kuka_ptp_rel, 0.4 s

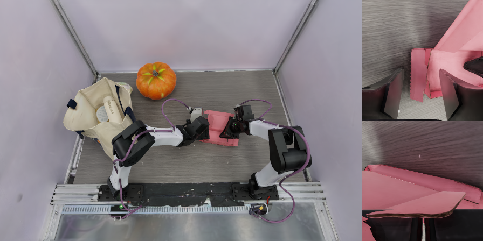R joints 8 91 40 -12 -21 31, 286 -188 17, 37 41 -84, -22 -84 -50, 0. L joints -56 114 66 2 -20 -46, 296 -83 29, 64 -35 -68, -16 -93 33, 56. Camera -168 12 962, 50 1 -87, -1 -100 -2

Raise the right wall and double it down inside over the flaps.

L: PTP_REL {A1 -0.55, A2 0.39, A3 1.45, A4 -1.22, A5 -0.42, A6 -0.49}
L: GRIP(55.8)
